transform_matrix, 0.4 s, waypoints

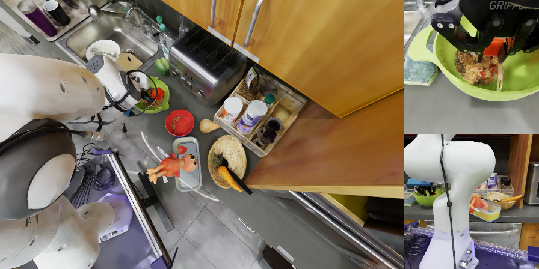R 385 381 57, 27 7 -96, 27 -96 0, 33. Camera 365 -107 806, 17 23 -96, 83 -56 1
matrix: 0.926 0.266 0.267 0.385 0.256 -0.964 0.072 0.381 0.276 0.001 -0.961 0.057; gripper: 0.033

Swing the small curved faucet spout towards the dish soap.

matrix: 0.914 0.283 0.291 0.385 0.269 -0.959 0.086 0.393 0.304 -0.001 -0.953 0.144; gripper: 0.034
